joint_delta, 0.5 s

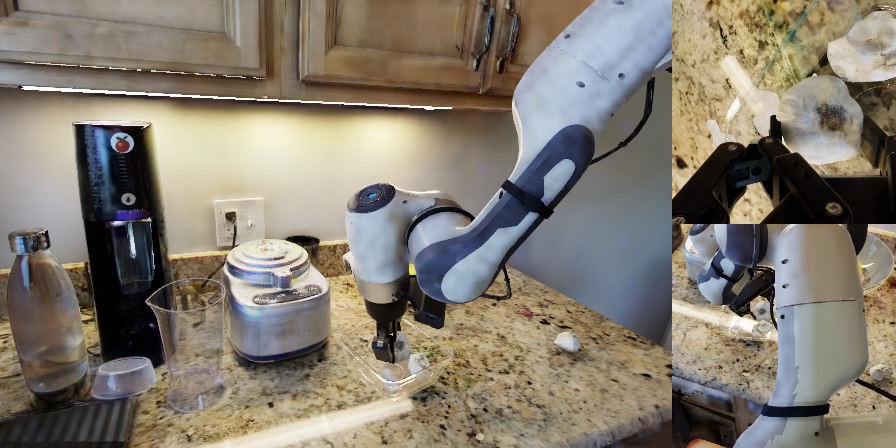R joints 23 50 12 -95 -48 135 22, 573 305 32, 21 -34 -92, -69 61 -39, 58. Camera 65 670 465, 87 -40 -30, -40 -91 5

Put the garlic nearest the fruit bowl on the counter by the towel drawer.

R487457516478519481480460
